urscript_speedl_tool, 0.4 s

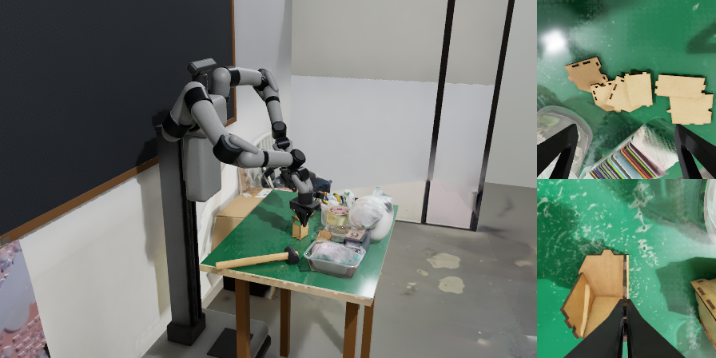R 135 775 1631, -1 100 0, 79 1 -61, 2. L 102 727 1882, 21 96 -18, -15 21 97, 76. Camera 832, 0 34 94, 100 0 0

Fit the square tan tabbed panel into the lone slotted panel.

speedl(in_tool([0.004, 0.002, 0.002, -0.01, 0.00, -0.01]), a=5) # right
rq_move(255) # right
speedl(in_tool([-0.001, 0.002, 0.000, -0.01, 0.01, -0.02]), a=5) # left
rq_move(37) # left
